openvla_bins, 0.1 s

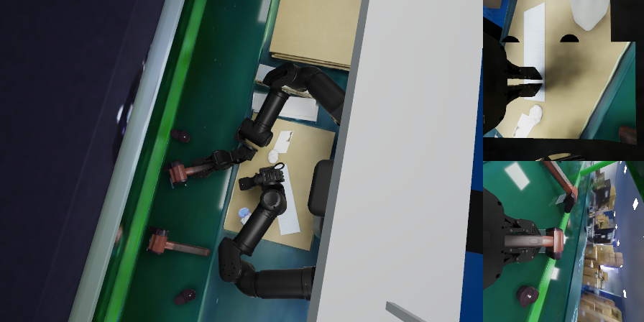R -206 43 1272, -87 33 37, -29 -94 17, 31. L 146 81 1292, 28 12 95, -16 -97 17, 9. Camera 1308, 0 -18 -98

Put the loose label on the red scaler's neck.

128 128 128 128 128 128 0 124 128 121 129 125 129 13
